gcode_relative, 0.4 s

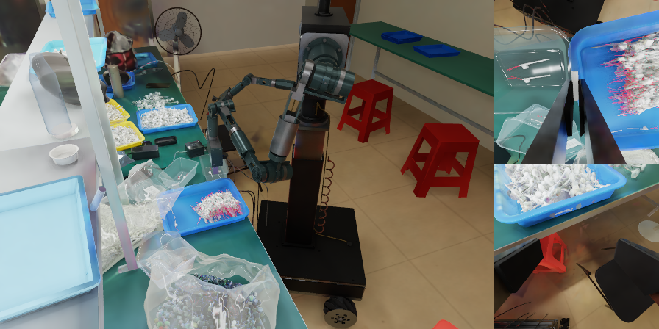R 596 -418 52, 74 -1 -68, -1 -100 0, 80. L 433 214 90, 1 -1 -100, -35 94 -1, 5. Base. Camera 134 1404 954, 11 -82 -56, -99 -14 0

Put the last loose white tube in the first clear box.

T2 G91 G1 X7.6 Y-38.1 Z-7.7 A0.5 B0.5 C0.2 S0.6
